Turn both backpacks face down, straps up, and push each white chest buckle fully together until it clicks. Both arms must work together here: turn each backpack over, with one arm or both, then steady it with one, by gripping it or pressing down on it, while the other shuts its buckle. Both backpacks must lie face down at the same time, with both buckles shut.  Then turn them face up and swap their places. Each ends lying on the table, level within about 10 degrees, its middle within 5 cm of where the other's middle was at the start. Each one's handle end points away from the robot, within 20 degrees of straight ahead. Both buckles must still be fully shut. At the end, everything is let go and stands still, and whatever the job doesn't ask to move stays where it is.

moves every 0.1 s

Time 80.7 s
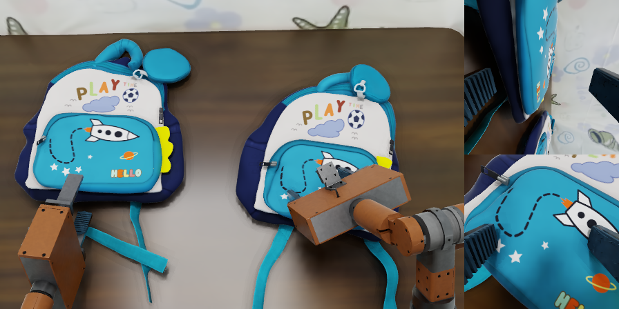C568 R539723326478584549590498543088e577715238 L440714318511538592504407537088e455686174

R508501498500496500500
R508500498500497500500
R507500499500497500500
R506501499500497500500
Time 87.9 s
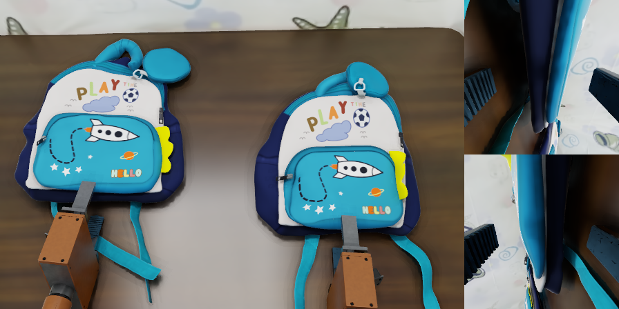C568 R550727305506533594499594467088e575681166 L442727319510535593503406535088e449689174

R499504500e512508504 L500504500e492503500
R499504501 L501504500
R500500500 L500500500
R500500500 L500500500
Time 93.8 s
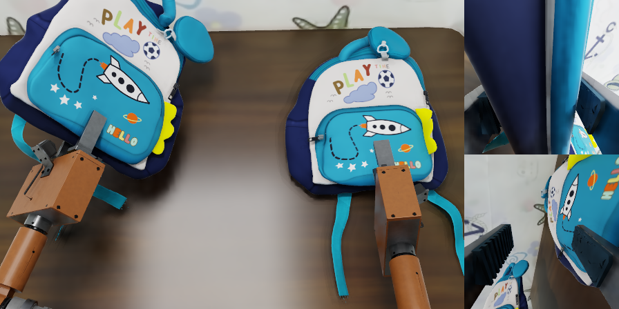C568 R562702330502535594515593465064e595707197 L449687340528510595569429487045e414711199

R507516479491511513530 L505489499510500516490
R509520476492510513518e474480467 L504489500510500517490
R505513485495505507505e484486479 L504490500509500518490e495501502
R502504496 L504489500510500519490
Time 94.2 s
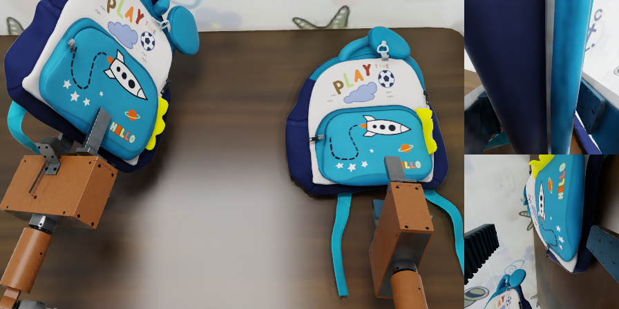C568 R565708323506545589498589455087e586702188 L450682340527504596586453478045e413711199

L503492499510499521490
L503493499510499523490
L502496499509499525490
L501500499508499526490
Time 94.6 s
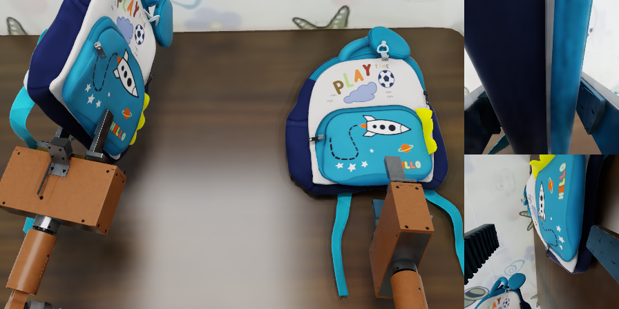C568 R565708323506545589498590455087e586702188 L451679340525500597596491475045e410711200

L501504498507499526490
L501507498506499526490
L501510498506499527490
L502511498506499527490
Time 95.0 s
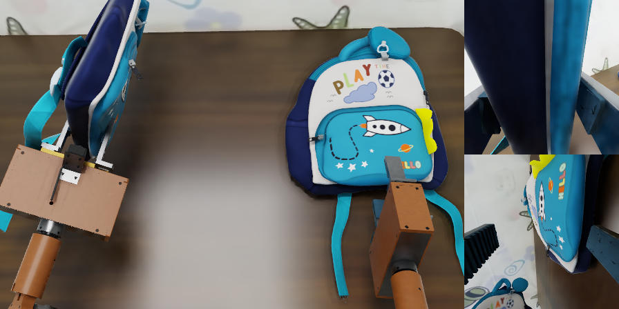C568 R565708323506545589498590455087e586702188 L451682339523501597592533478045e404711201

Re495498497 L503514498506498527490
Re494497497 L503515497506497527490
L503518497505496526490
L504520497505496526490
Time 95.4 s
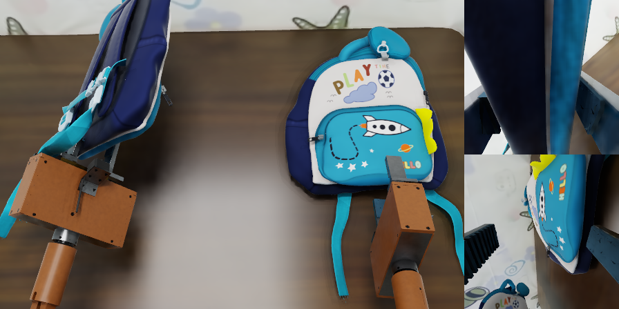C568 R565708323507544589498590456087e585702187 L453689338518502598570570486045e404710199

L505521497505496527490
L505522497504496527490
L504522496502498526490
L504523495502499526490
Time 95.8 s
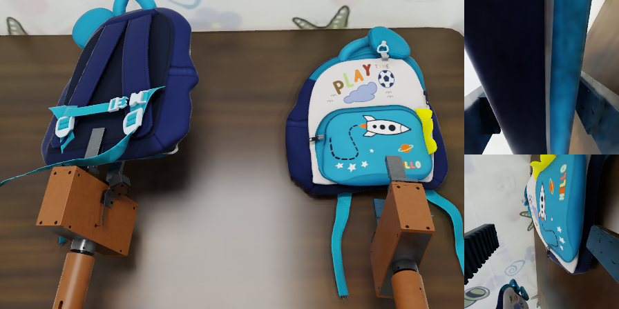C568 R565708323507544589498590456087e585702187 L455698337513504599536593492045e407709196

L503523494501501524490
L503524493499503523490
L502527497496504519490
L501531500494504515490
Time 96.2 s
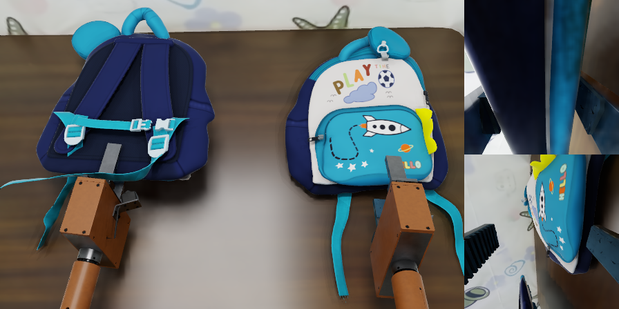C568 R565708323507544589498590456087e585701187 L456710335515512598505599487045e404709196

L500527502494502510490
Re494497497 L500523504493501505490
Re494497497 L500519503492500502540
L501516501492500502540
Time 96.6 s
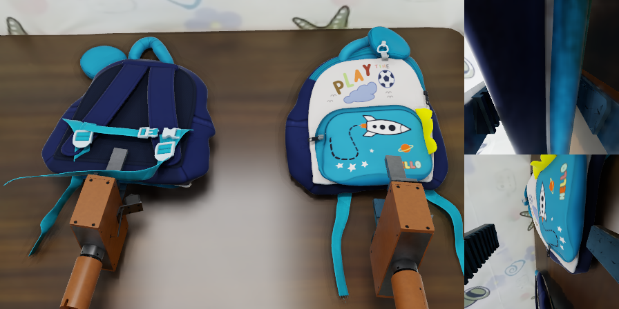C568 R565708323507544589498590456087e584701186 L456720336515525596497597475056e402710199

L501516500490500502538
L501516500489500502526
L501512500489500502513
L501509501489501502500
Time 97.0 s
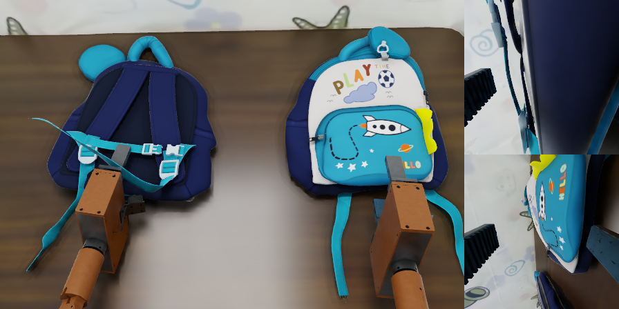C568 R565708323507544589498590456087e584701186 L456725335514539591494592461088e400712205

L500505499488501502500
L500502496488500502500
L498501487491500501500
L497499479493500501500
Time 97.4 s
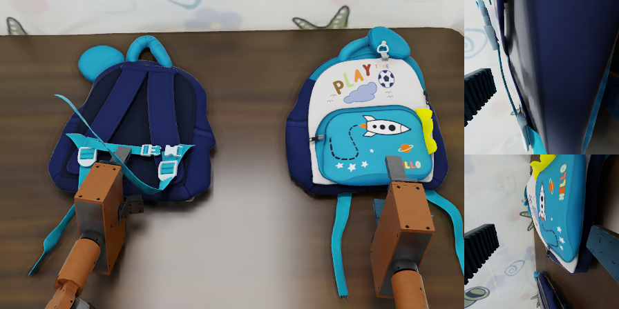C568 R565708323507544589498590456087e584701186 L455726332513555582492584446088e401714213

L497485480495500501500
L498469484
Re494497498 L499459492e532504500
Re494497497 L502453499e547506510
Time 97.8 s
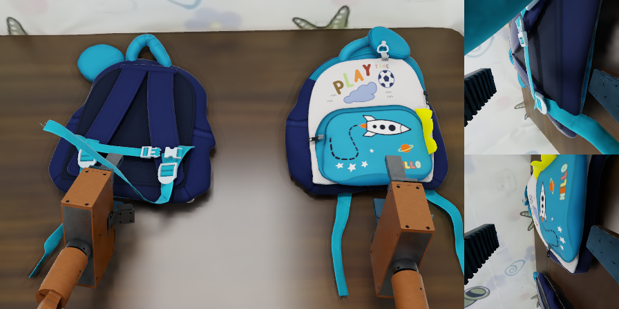C568 R565708323506544590498590456087e583700186 L454716326513559580490581442088e407715212

L502472501
L502492502
hold
hold
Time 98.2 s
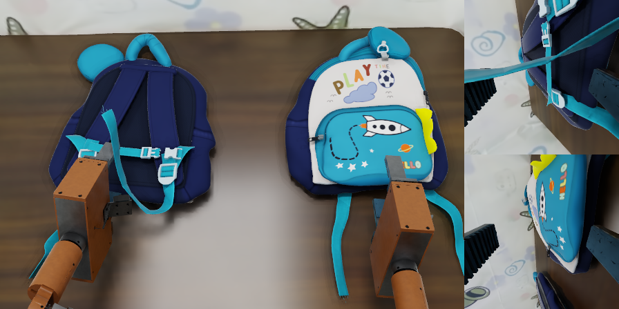C568 R565708323507544589498590456087e582700186 L454707327513557581492582444088e415716215

hold
hold
hold
hold
R499520504505501499500
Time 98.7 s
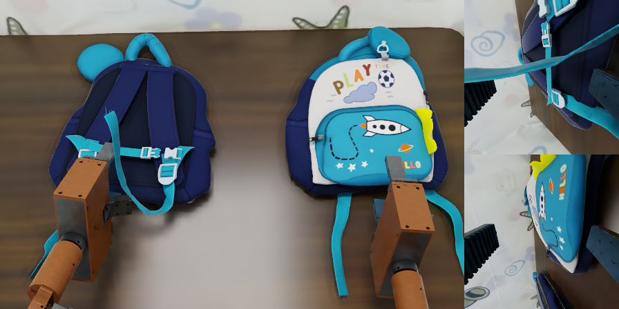C568 R565709324507542591498591458087e582700185 L454707327513557581492582444088e415716215

R498540508510501499500
R498546503506500499500
R499537501503500500500
R500522500
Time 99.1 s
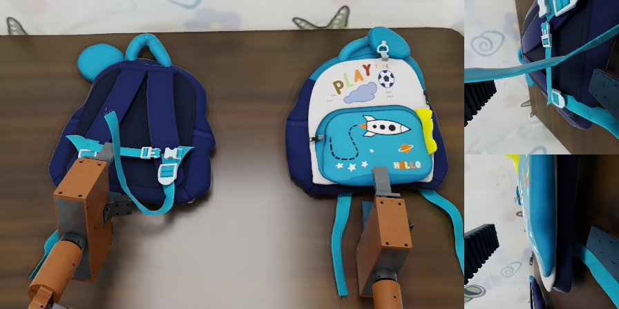C568 R564725326507534594498594466087e580696180 L454707327513557581492582444088e415716215

R500506499
hold
hold
hold
R500502500
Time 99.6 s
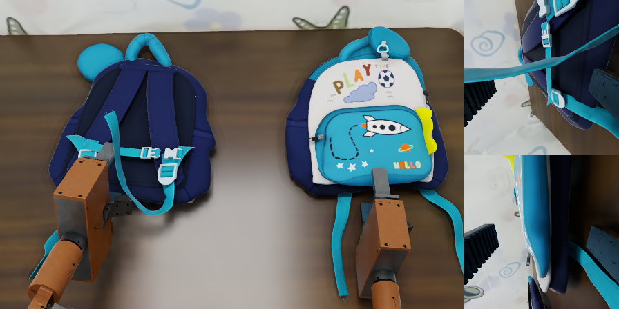C568 R564725326507534594498594466087e579696180 L454707327513557581492582444088e415716215

R500504500
R500505500
R500504500
R501504500
